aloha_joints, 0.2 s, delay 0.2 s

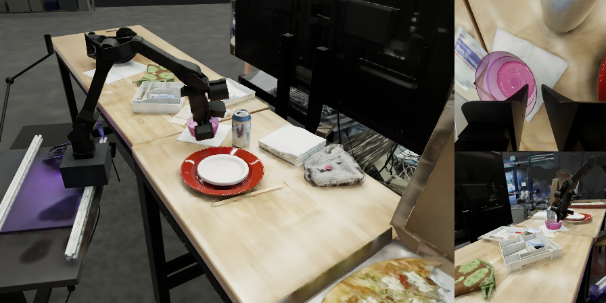R joints -4 116 83 -49 -17 -3, 412 22 40, 16 29 -94, 2 -96 -29, 22. Camera 312 -1167 718, 13 83 -54, 99 -15 0
[-0.073, 2.031, 1.455, -0.848, -0.305, -0.044, 0.25]

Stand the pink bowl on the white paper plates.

[-0.072, 2.041, 1.462, -0.850, -0.305, -0.044, 0.00]
